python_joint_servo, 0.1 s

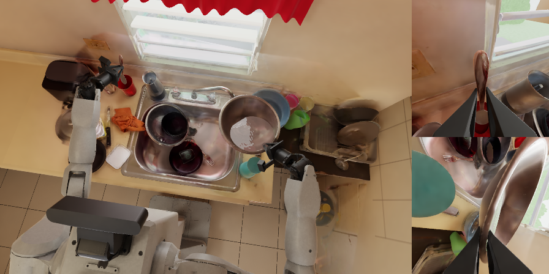R joints 23 -52 -26 115 21 35 60, 467 -425 369, 52 50 -70, 55 43 72, 9. L joints 20 22 0 -86 10 36 28, 773 314 357, 87 -34 -37, -37 -93 -2, 16. Camera 198 -197 1304, 28 4 -96, 14 -99 0
right.servo_j([0.403, -0.910, -0.457, 2.004, 0.367, 0.612, 1.052])
right.gripper.move(0.009)
left.servo_j([0.349, 0.387, 0.004, -1.509, 0.173, 0.627, 0.486])
left.gripper.move(0.016)

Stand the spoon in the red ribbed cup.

right.gripper.move(0.000)
left.servo_j([0.334, 0.365, 0.009, -1.463, 0.175, 0.586, 0.478])
left.gripper.move(0.000)
